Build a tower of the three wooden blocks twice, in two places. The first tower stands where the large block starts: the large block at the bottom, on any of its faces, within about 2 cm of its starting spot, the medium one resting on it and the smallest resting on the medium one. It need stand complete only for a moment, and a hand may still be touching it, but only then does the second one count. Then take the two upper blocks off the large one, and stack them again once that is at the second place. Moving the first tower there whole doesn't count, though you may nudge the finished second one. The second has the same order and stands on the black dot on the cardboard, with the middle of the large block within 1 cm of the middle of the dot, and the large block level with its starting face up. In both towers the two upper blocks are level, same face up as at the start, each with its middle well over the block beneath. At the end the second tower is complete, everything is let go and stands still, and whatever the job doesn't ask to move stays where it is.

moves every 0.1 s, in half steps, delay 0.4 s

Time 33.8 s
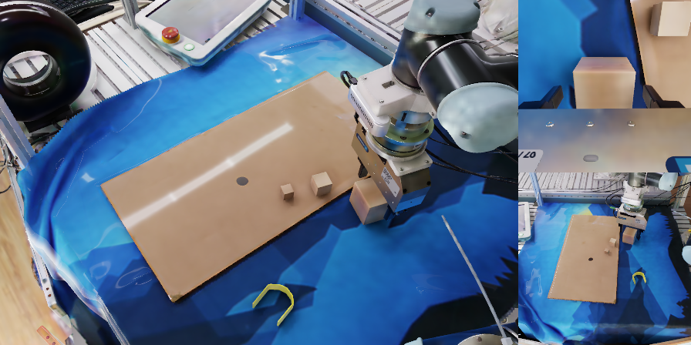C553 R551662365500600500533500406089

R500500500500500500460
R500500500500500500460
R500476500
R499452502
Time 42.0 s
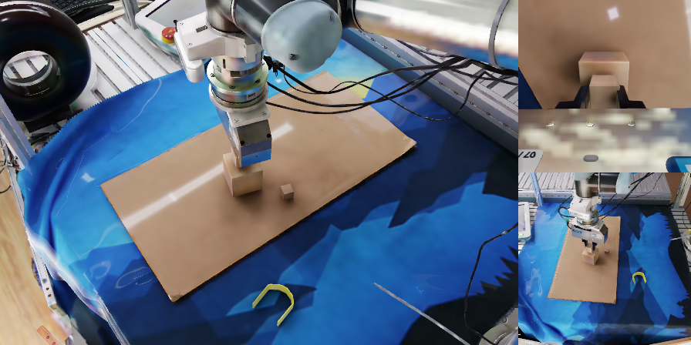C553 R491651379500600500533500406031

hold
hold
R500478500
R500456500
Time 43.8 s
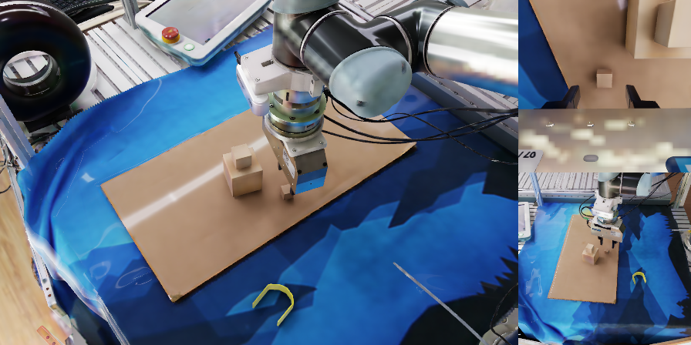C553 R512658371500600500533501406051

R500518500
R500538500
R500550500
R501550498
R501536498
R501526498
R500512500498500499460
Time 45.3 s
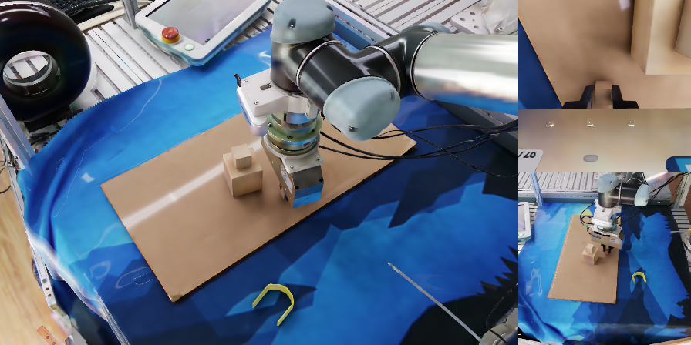C553 R512669371500600500533500406019

R500482500
R500464500
R493422502
R486396507
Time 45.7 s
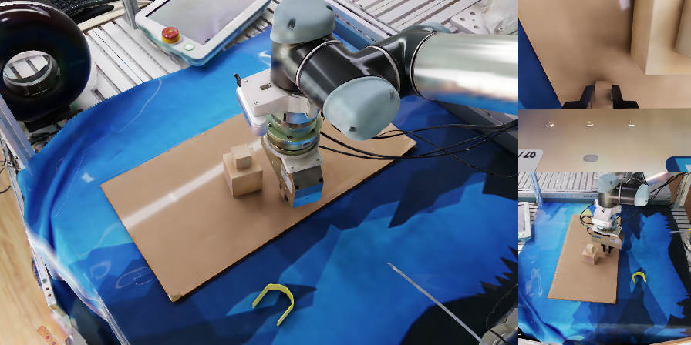C553 R512669371500600500533500406019

R459378517
R437384524
R409408532
R402434534
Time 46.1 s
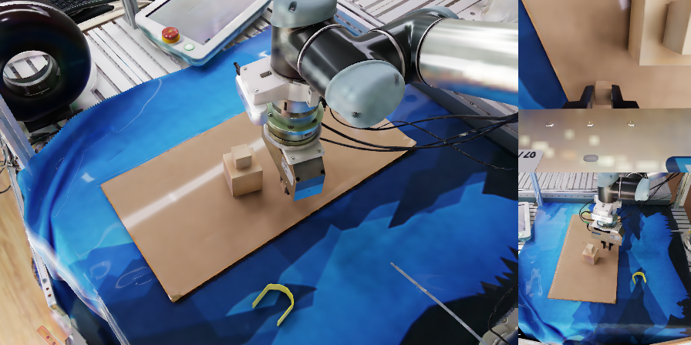C553 R512660371500600500533500406019

R421478527
R446506519
R479518509
R489506506
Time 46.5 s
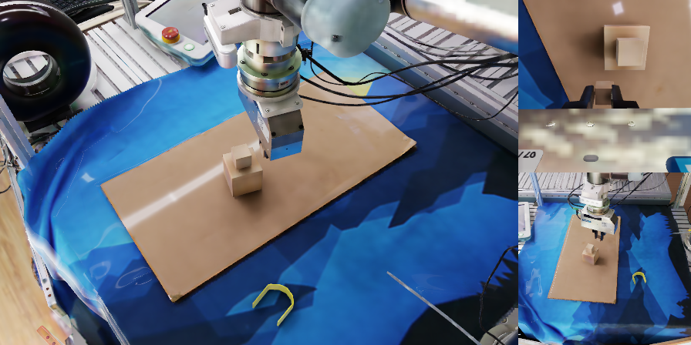C553 R500641376500600500533500406019

hold
hold
hold
hold
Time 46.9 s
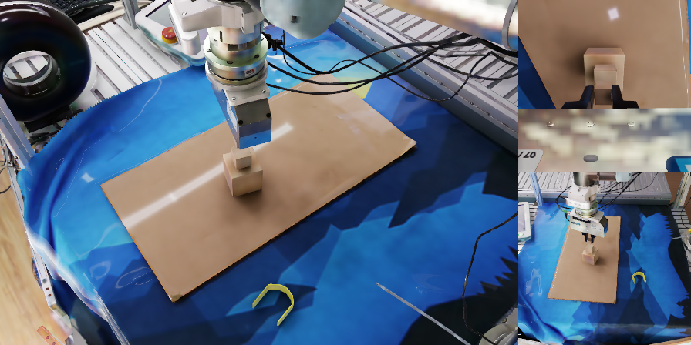C553 R491640379500600500533500406019

R500516500
R500530500
R500536500
R500528500
R500516500500500500524
R501508498500500500524
R501504498500500500519
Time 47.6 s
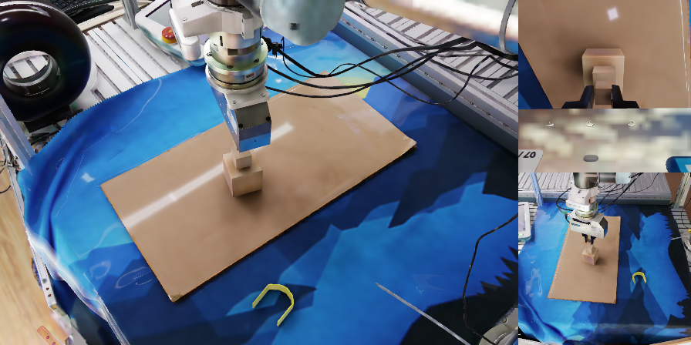C553 R491643379500600500533500406019

hold
hold
hold
R500478500
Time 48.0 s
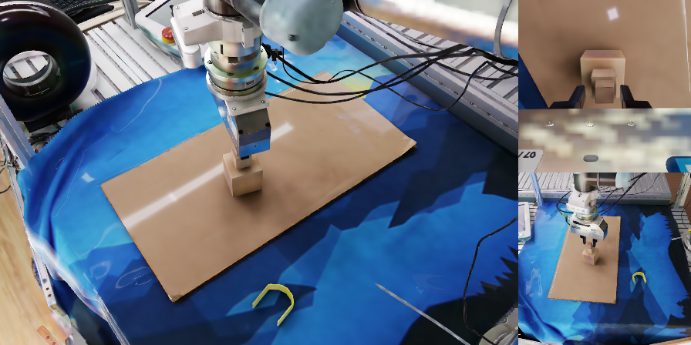C553 R491646379500600500533500406040

R500458500
R500412500500500500540
R500386500500500500540
R499390502500500500540
R499420502500500500536
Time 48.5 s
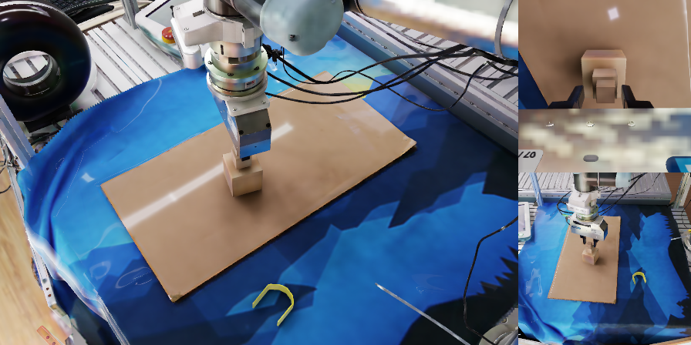C553 R491644379500600500533500406042

R500462500500500500524
R500482500500500500510
hold
hold
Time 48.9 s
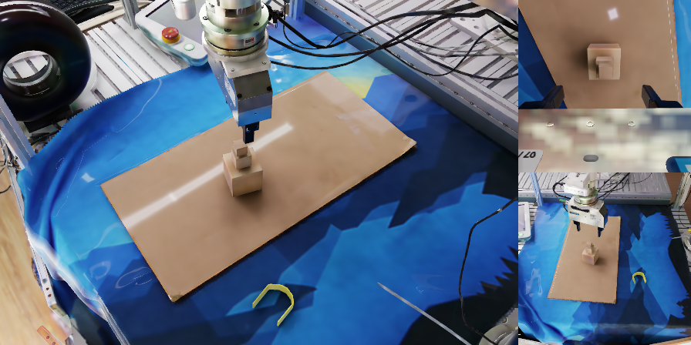C553 R491627379500600500533500406094

hold
hold
hold
hold
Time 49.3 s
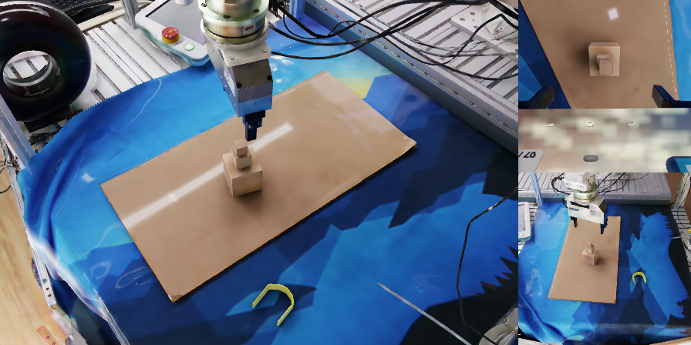C553 R491623379500600500533500406110

hold
hold
hold
hold
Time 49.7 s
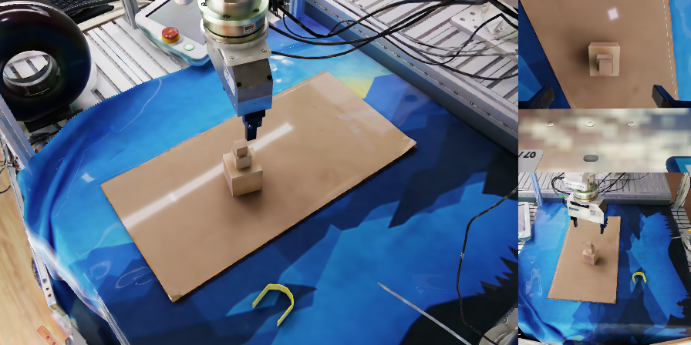C553 R491623379500600500533500406110

hold
hold
hold
hold
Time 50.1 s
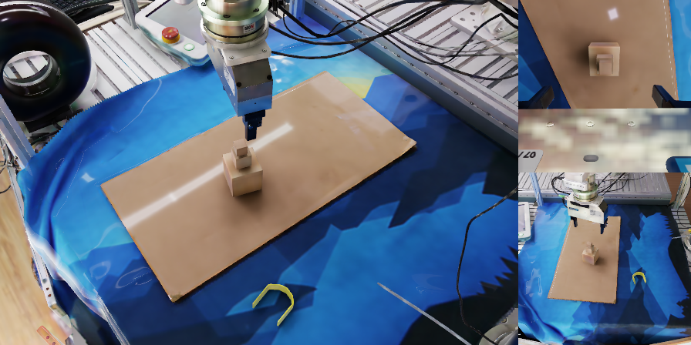C553 R491623379500600500533500406110

done
